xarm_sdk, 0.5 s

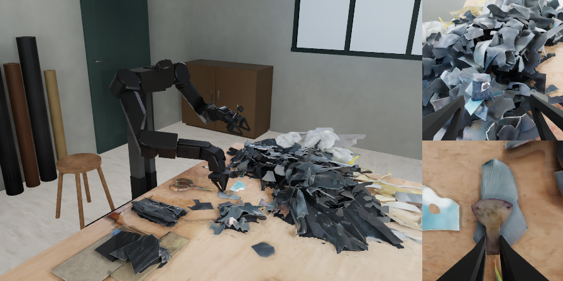R 550 -157 27, 16 10 -98, 3 -100 -9, 16. L 446 241 181, 87 -1 -50, -1 -100 -1, 82. Camera 1361 -1484 835, -52 78 -34, 83 55 0
right.set_servo_cartesian([550.5, -157.3, 26.6, -174.5, -9.3, 0.8])
right.set_gripper_position(139)
left.set_servo_cartesian([445.7, 241.2, 181.2, -179.2, -60.3, -1.4])
left.set_gripper_position(696)

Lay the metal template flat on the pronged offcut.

right.set_servo_cartesian([559.3, -165.7, 43.8, -175.1, -11.0, 0.5])
right.set_gripper_position(0)
left.set_servo_cartesian([445.7, 241.4, 181.2, -179.2, -60.3, -1.3])
left.set_gripper_position(703)
